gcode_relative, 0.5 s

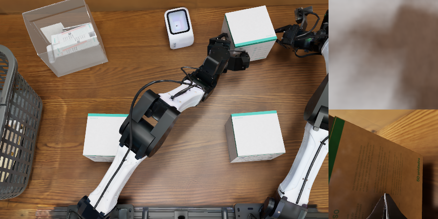R 576 -308 98, 49 78 -39, 21 -55 -81, 0. L 550 -151 86, 87 -37 -32, -38 -9 -92, 61. Camera 30 24 915, 33 3 -94, -1 -100 -4

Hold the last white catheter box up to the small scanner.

T1 G91 G1 X-2.2 Y1.2 Z-0.4 A0.0 B0.1 C0.0 S0.0
T2 G91 G1 X-1.6 Y1.3 Z-0.4 A0.0 B0.1 C-0.4 S61.8
